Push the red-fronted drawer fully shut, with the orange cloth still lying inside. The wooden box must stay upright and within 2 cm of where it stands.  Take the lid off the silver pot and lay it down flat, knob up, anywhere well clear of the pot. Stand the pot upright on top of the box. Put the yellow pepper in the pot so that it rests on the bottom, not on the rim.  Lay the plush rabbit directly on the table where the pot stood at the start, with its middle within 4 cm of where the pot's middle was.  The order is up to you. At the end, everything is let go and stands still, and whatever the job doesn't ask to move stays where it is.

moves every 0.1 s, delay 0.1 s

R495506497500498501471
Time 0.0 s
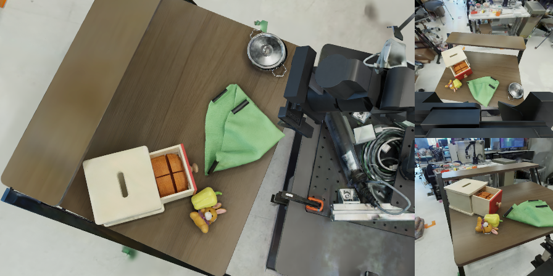C577 R539733323429568518527502596073

R490512495500496502471
R482523491500492503483
R477537485500489503500
R481537484500488501500
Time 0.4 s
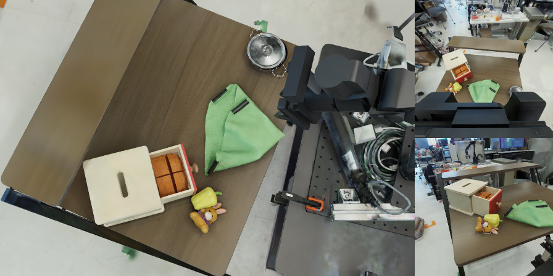C577 R535733323426565518525502597045

R477539483501487501500
R472540484501486503500
R475539485501487502500
R475543483501486501500
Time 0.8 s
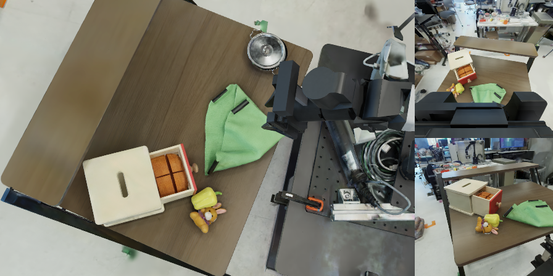C577 R529742320422561511516503599044

R474542482501485503500
R477537483501486503500
R477541482501485502500
R475542481502485503500
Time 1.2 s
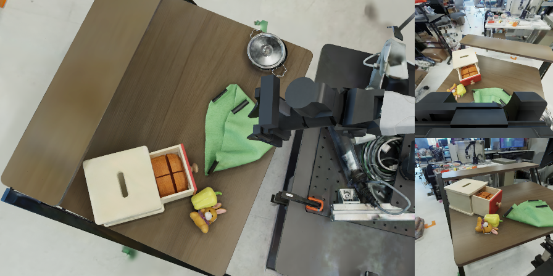C577 R521750317419558503506503600044

R479539482502486502500
R480543480501485502500
R479543480501485503500
R480540482501486503500
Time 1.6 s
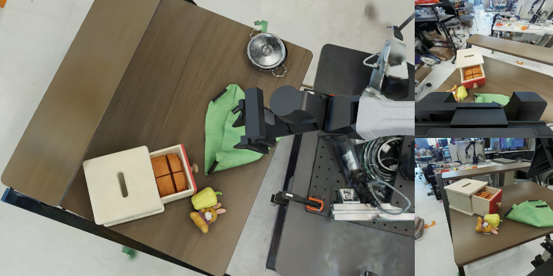C577 R514759313416554495495502600044

R481544480501485502500
R480544479502485503500
R480545479502485503500
R482543479501487501500
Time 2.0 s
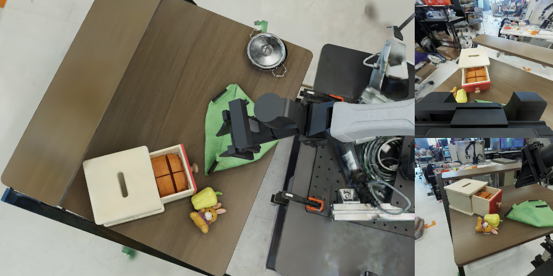C577 R505768310415550486484501599044

R485536482501489500500
R486528485501491500500
R486520488501492501500
R488517489501493501500
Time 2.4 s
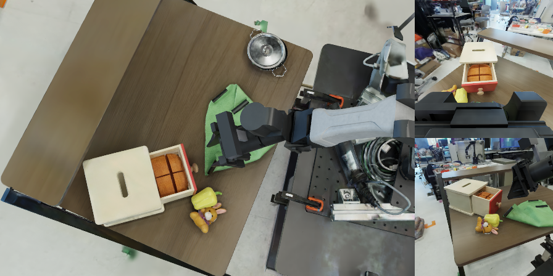C577 R501778307416551479477501597044

R493517490501494499500
R495519490501495498500
R497520490501495497500
R497522490501495496500
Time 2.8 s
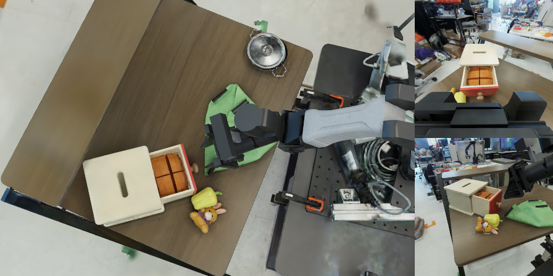C577 R498779306416549478474500597044

R497523490500495496500
R498523490500496496500
R500521491500496496500
R502519491500496496500
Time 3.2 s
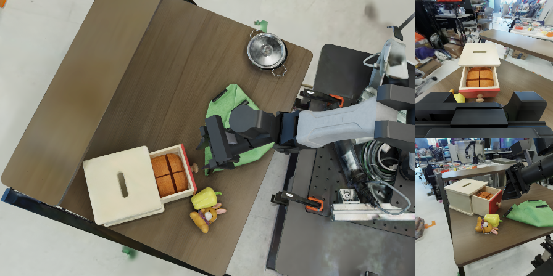C577 R496781305416549477473500596044

R502517492501496497500
R503517492501496497500
R504517492501497496500
R504517492500497496500
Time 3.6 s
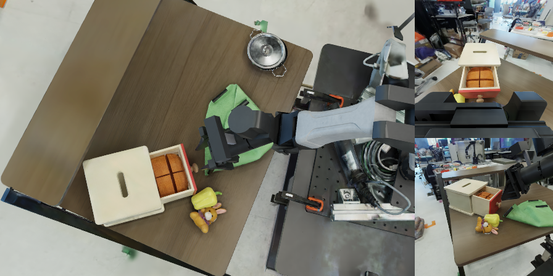C577 R495781305416549476473500596044

R504516493500497496500
R503510496500498498500
R502504499
hold
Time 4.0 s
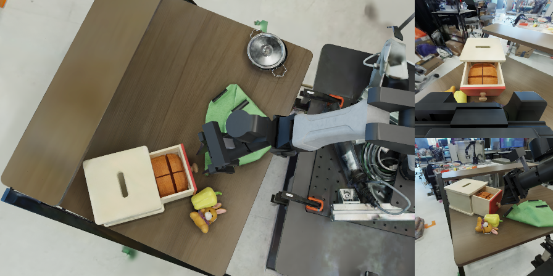C577 R496785303418552474471501596044

hold
R493498497
R485495495499500502500
R475494491499500503500
R471496490498501503500
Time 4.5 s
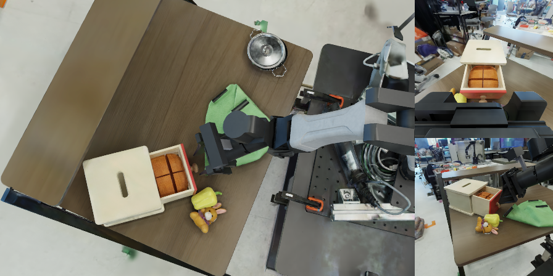C577 R493784302418550473469500595044

R468498490497501503500
R467500490497502503500
R467500491497503504500
R470500492497504504500
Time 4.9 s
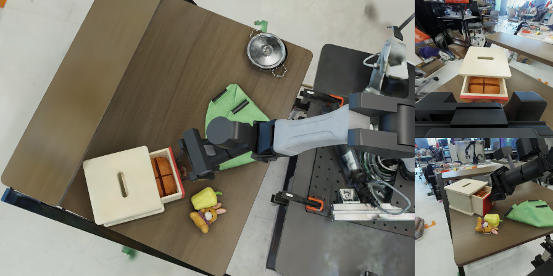C577 R483783298416546471466499594044

R476500494497504503500
R479499497497504503500
R481498498497504502500
R483498499497505502500
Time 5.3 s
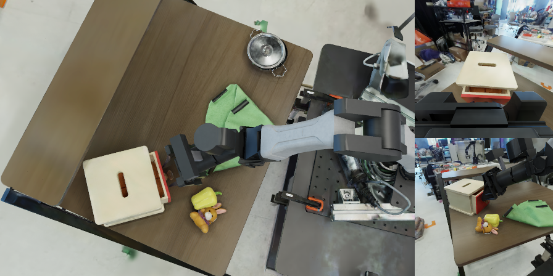C577 R475784295415543469465499594044

R485498500497505502500
R487499500497505501500
R487499500498504501500
R488499500498504501500
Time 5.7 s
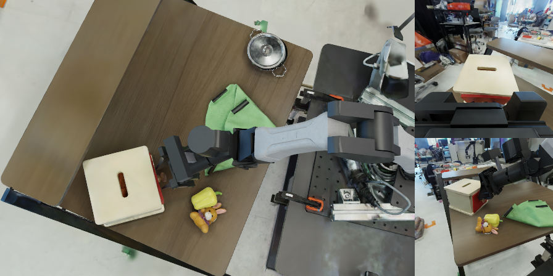C577 R472784294414542469466499594044

R489500501498504501500
R491500502498505501500
R493500502498505501500
R495499502498504500500
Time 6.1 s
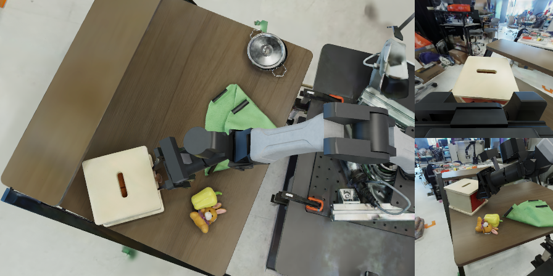C577 R469784294414541469466499594044

R495499502498504500500
R495499502498504500500
R495500502498504500500
R496500502498503500500
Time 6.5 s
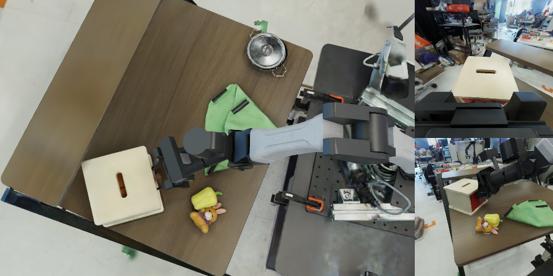C577 R469784294414540470467500594044

R498500502
hold
hold
hold
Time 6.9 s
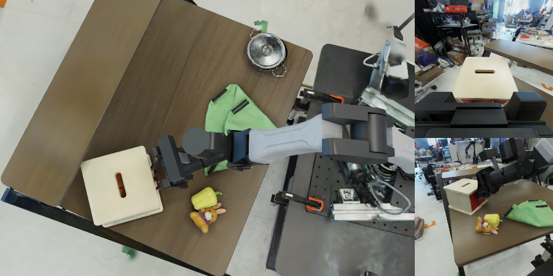C577 R468784294413540471469501595044

R508496504500503499500
R517491506500506498500
R529486510500509496500
R540478512499511494500
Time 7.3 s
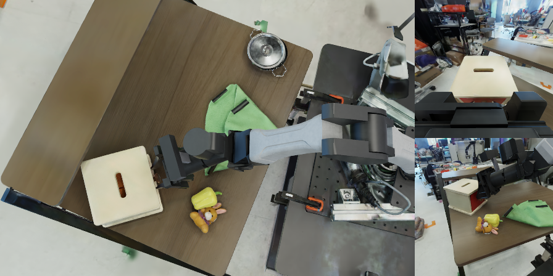C577 R470786295413542474472502596044

R541465517499512496500
R541461521499514496500
R535471521499512496500
R537486529498512492500
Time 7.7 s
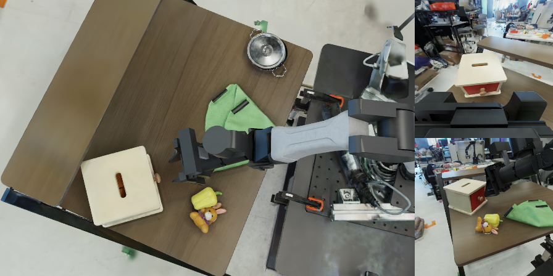C577 R480778298412544483483503598044

R540498535498513489500
R545504544498514487500
R537501535498511490500
R535497534498511491500
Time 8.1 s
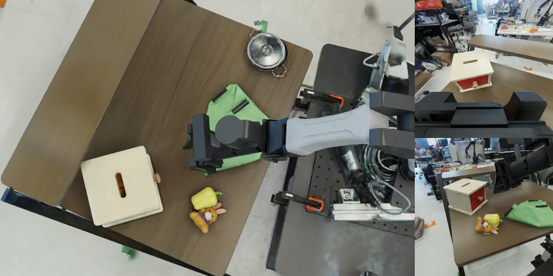C577 R488777307413549493495505600044

R537496532498511491500
R543497537498512490500
R537497531498510491500
R537498532498510491500
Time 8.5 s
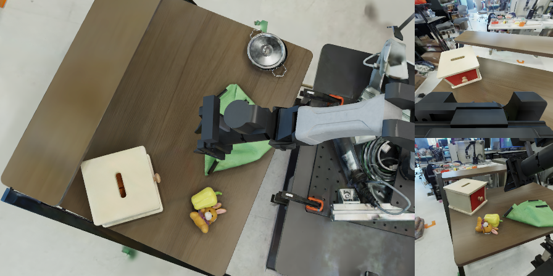C577 R495776316415553501506507600044

R539499532498510490500
R545500535497512489500
R539499529498510491500
R540499529498510491500
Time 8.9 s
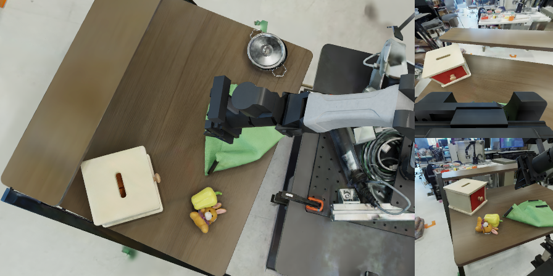C577 R501775327419558510517507598044

R542500528497510490500
R547500532497511489500
R541500526497510491500
R541500526497510491500
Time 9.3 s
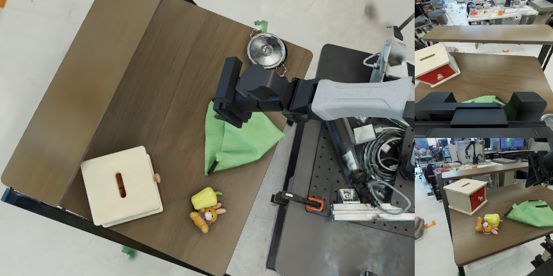C577 R508775336423562517527507596044

R542501525497510490500
R546501529496511489500
R540498524497509491500
R540496525497510492500
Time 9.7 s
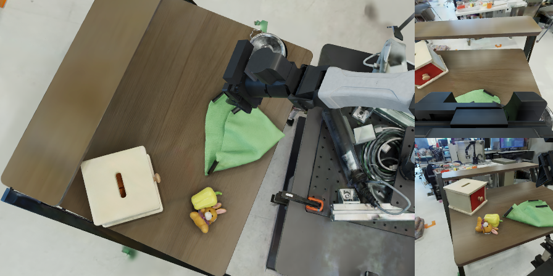C577 R516776345430567524538507592044

R538493525498510492500
R540491530497511492500
R533489525498509494500
R533489526499509494500
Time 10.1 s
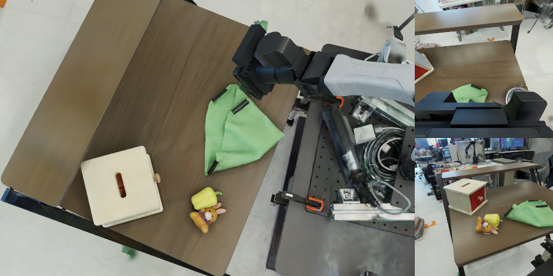C577 R525778354438573529548506588044

R535492525499509494500
R537494527498510493500
R533494523498509494500
R530495520499508494500
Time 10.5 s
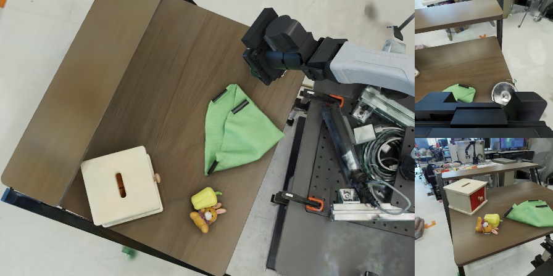C577 R533778363444575535557504582044

R526499514498506494500
R526501512498505494500
R526502512498505494500
R524504510497504494500
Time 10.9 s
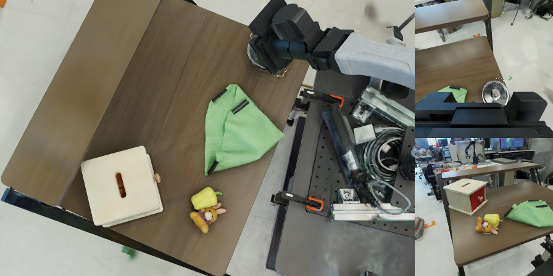C577 R537777368449576539563503578044

R521505505497503494500
R519505503497502494500
R519507502497502494500
R520507504497502494500
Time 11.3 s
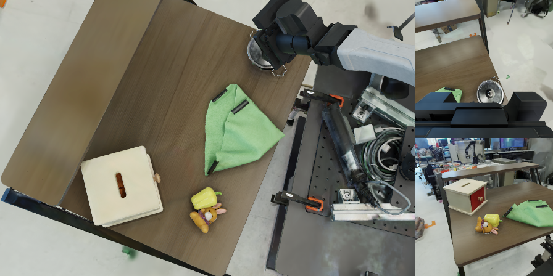C577 R539777371451577541566502575044

R520507505497502494500
R519506504497502494500
R517505502497501495500
R515504499497500495500
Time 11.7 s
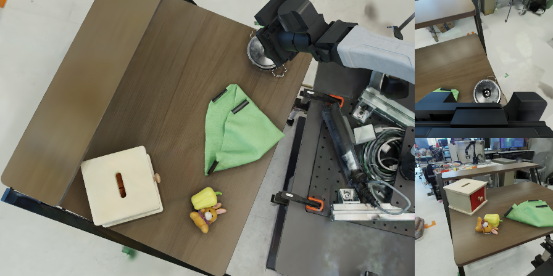C577 R541778373453578541568501574044

R514503498497500495500
R514503498497500495500
R514503498498500496500
R514504497498500496500
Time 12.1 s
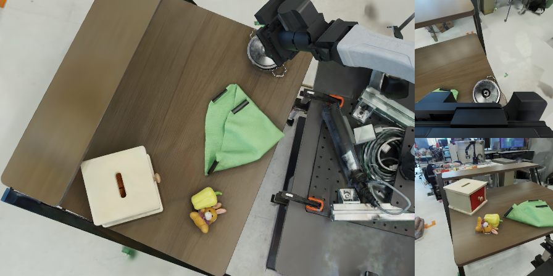C577 R542778373454578542568501573044

R512503497498499496500
R510503497498499497500
R506501497
R503499498
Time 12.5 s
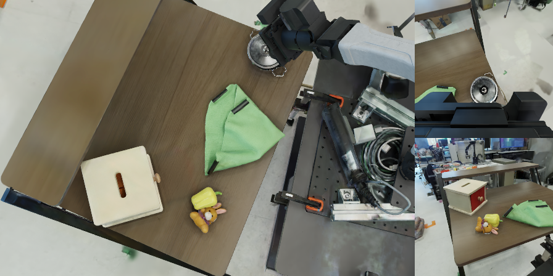C577 R545779373457581540569500573044

R500499498
R499498498
R499498499
R499498499
R499498499
R499498499
R499498499
R499497500
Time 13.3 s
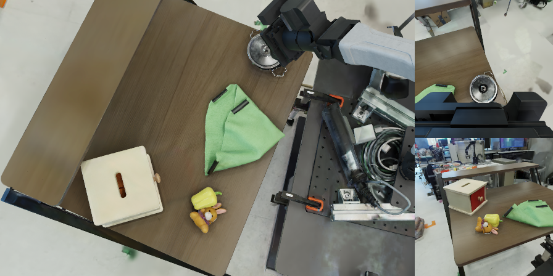C577 R546780373458582539568500573044

R498497500
R498496501
R498497501
R498499500
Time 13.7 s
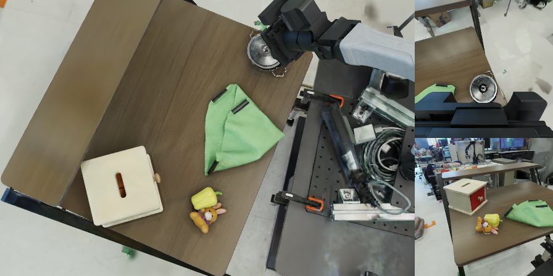C577 R546779373458581540568500573044

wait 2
R493506506
R487512511499500499500
R487512512
R485518514
R487520512498500498500
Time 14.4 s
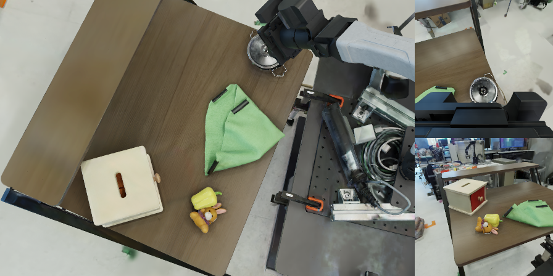C577 R544780374457581540568500573044

R487521513
R487519512498500498500
R489515511
R491514509
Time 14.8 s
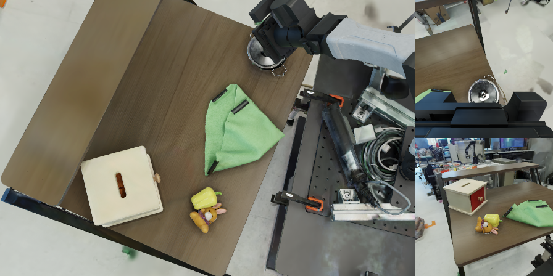C577 R542784376459583538568500573044

R493515507499500498500
R494518506498500498500
R493519507498500497500
R493517507
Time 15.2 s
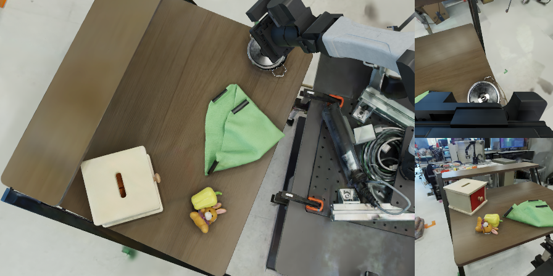C577 R541786377460583537568500573044

R494513506
R496511505
R496510504
R496510504
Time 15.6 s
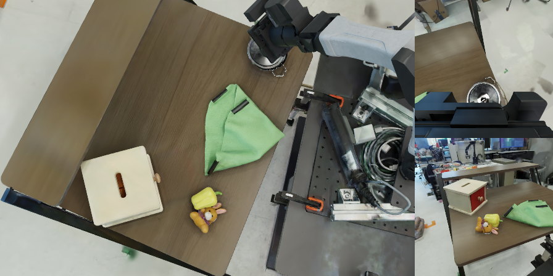C577 R540788378460584537568500573044

R496510504
R497509503
R499506502
R499502502
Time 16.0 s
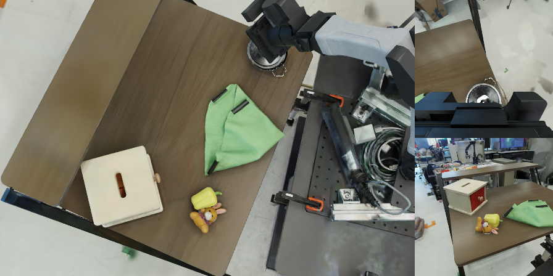C577 R540790378461585536568500573044

R499499502
R499499502
hold
hold
